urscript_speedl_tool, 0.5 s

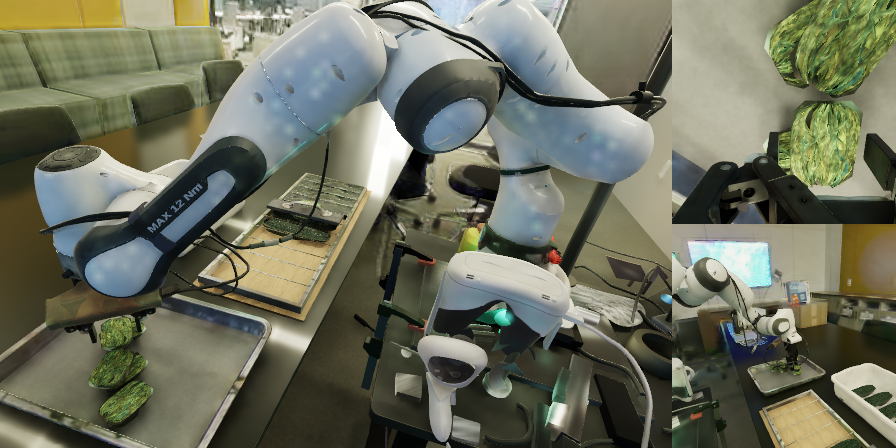R -323 539 476, -6 99 12, -89 1 -46, 65. Camera 586, 6 50 86, 99 -12 0

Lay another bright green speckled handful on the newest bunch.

speedl(in_tool([0.001, 0.000, 0.001, 0.00, 0.00, 0.00]), a=5)
rq_move(68)
